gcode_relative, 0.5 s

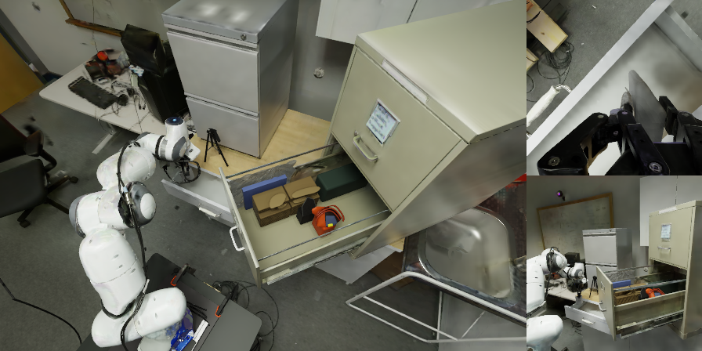R 558 357 54, -8 6 -100, 68 73 -1, 26. Camera 108 -350 1098, 49 28 -82, 50 -87 0

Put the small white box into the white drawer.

G91 G1 X0.0 Y-0.7 Z-0.3 A0.0 B0.0 C0.0 S0.0
